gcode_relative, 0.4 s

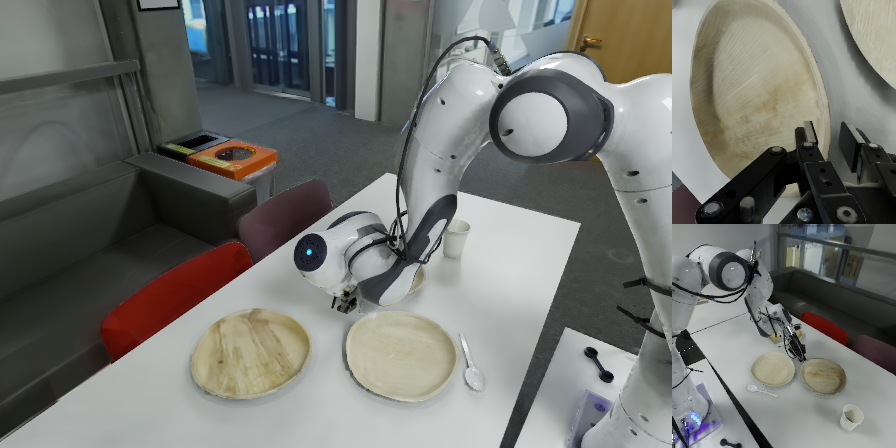R 581 -79 49, 10 -65 -75, -13 74 -66, 26. Camera 131 591 727, 53 -67 -51, -78 -62 0

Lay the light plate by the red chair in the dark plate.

G91 G1 X2.5 Y-11.6 Z-11.4 A-0.2 B0.0 C-0.2 S25.9
